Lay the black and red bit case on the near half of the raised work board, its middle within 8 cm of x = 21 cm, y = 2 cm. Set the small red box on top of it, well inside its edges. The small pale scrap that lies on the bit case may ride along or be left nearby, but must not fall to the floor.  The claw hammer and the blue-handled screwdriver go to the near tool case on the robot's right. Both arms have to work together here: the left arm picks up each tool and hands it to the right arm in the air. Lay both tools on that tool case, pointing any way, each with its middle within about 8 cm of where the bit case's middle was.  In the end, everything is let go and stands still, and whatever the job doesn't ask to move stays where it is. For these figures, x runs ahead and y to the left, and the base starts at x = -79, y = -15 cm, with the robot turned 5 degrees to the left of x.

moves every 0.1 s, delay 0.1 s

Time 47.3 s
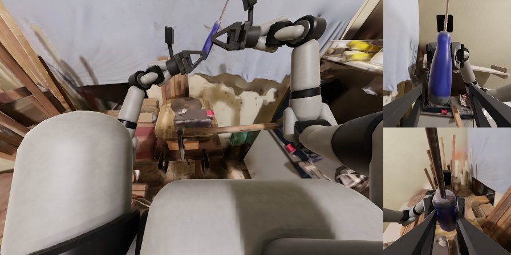C545 R517510367400505507508518598028e588558302 L511519364594466502496482402064e439576289

R522525502496505488490 L476519505495495505500
R524528501496505487490 L474518503495495505500
R522525501496505488490 L476517503495495504500
R522526500496505488490 L477518503495495504500
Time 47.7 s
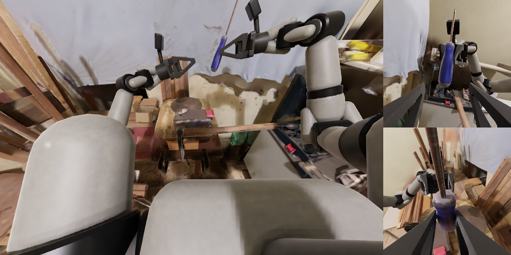C545 R526520367403522513518520596028e596555297 L501526365595472511504477403064e433576284

R523529500495505486490 L475518503495494505500
R522526500495505488490 L475516504496494505500
R523525500495505488490 L477517503496494504500
R524527498495505487490 L476518502495494504500
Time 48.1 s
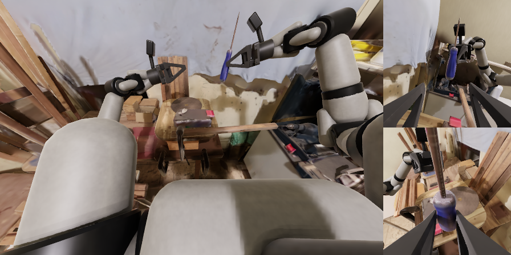C545 R535531367410540517528522594028e604551292 L491532366596479519513472405064e429576279

R524525499495505488490 L476518503495494504500
R524524499496505488490 L476518502495494504500
R525528498495505487490 L475518502495494504500
R524525498495505488490e514481485 L476518502496494505500
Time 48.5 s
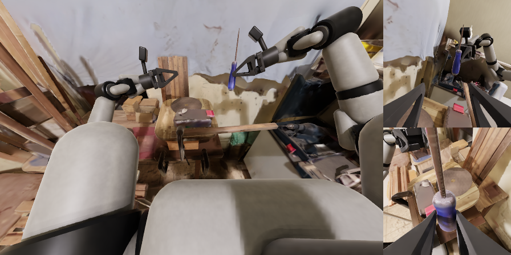C545 R544541367420556521538521590028e609546287 L482538367595485528522467408064e426577274

R525525498495505488490e513480485 L477518502496494505500
R529524498495505488490 L476519502495494505500
R529521499497505488490 L476519502495494504500
R528522498496504488490 L477518502496494504500
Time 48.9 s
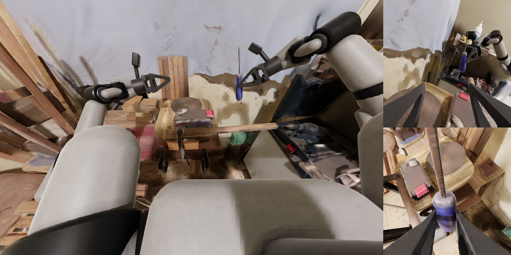C545 R554551366431569521547521586028e613540282 L474544367593491535530464412064e423577269

R529525497495504488490 L476519501496493504500
R530523497496504488490 L475520501496493505500
R531522497496504488490 L476520502495493505500
R531522496496503488490 L476520502495493505500
